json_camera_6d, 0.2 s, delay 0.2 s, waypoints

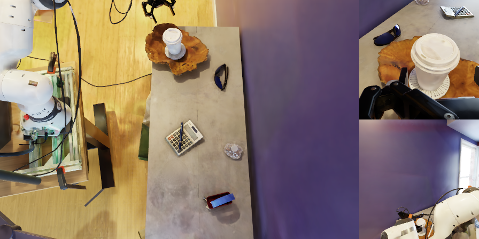R -64 -454 1223, 43 89 17, -88 45 -14, 88. Camera 1192, 0 -30 -95
{"arm": {"position": [-0.064, -0.454, 1.223], "rotation": [0.201, 0.088, -0.976, -0.881, 0.453, -0.140], "gripper": 0.088}}

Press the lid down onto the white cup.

{"arm": {"position": [-0.063, -0.454, 1.225], "rotation": [0.204, 0.084, -0.975, -0.880, 0.451, -0.145], "gripper": 0.088}}
